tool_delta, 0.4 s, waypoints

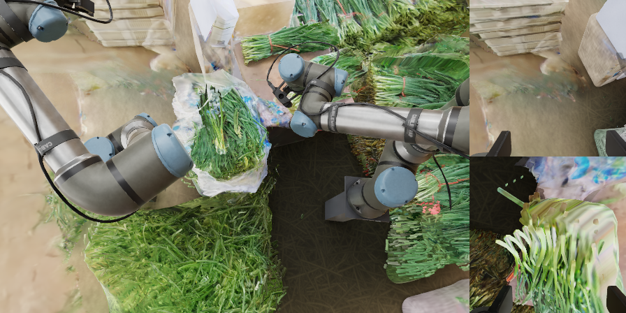R 285 977 585, 36 90 25, -59 1 81, 87. L -450 669 664, 3 88 47, 100 1 -8, 87. Camera 1099, 1 95 32, 100 -1 0

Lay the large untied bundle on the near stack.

R499500577500500500501
